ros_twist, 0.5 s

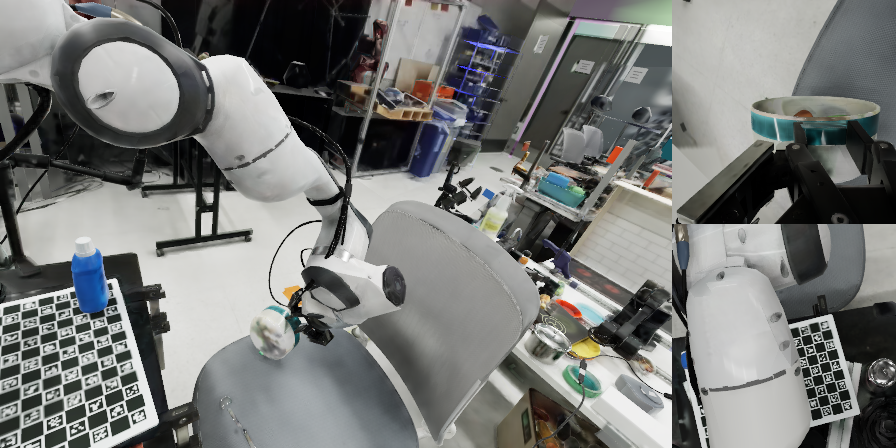R 632 75 44, -16 58 -80, 35 -73 -59, 36. Camera 312 -400 657, 54 69 -49, 84 -50 22

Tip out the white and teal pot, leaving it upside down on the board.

twist: {linear: {x: -0.008, y: -0.117, z: -0.002}, angular: {x: -0.13, y: 0.28, z: -0.32}}
gripper: {position: 0.000}
